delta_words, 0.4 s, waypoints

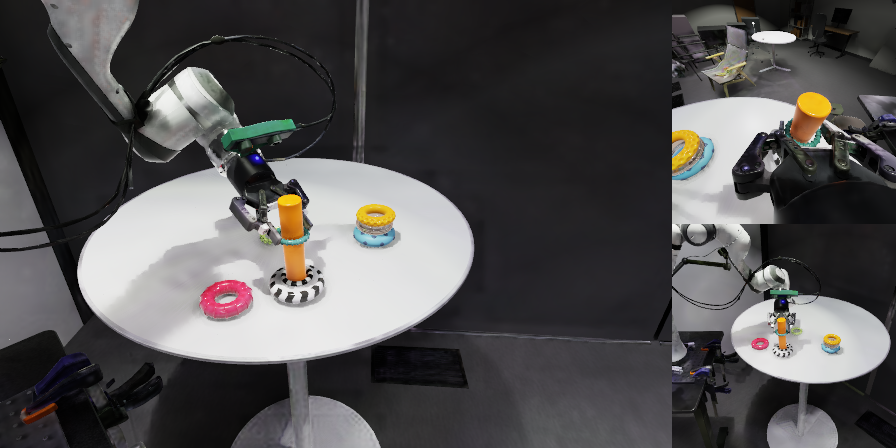R -75 353 606, 59 52 -61, -71 -3 -71, 63. Camera 482, 0 48 88, 100 0 0

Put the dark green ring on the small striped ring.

R right 6 down 75 away 6 tipright 2 close 40
